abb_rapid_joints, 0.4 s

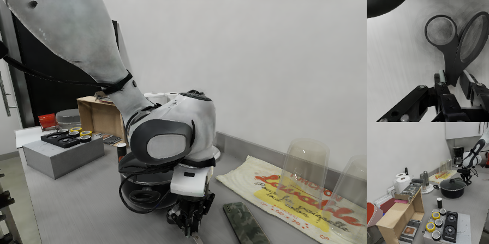R joints -43 54 9 -95 -17 150 78, 545 -373 42, 1 -1 -100, 98 -18 1, 21. Camera 270 -605 441, 68 67 -30, 71 -70 3
MoveAbsJ [-43.4,54.3,9.0,-95.3,-17.3,149.6,77.8], vmax, fine, tool0;
g_MoveTo 21.4;

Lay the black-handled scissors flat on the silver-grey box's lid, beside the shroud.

MoveAbsJ [-45.6,53.2,10.1,-94.2,-16.3,146.5,75.1], vmax, fine, tool0;
g_MoveTo 0.2;
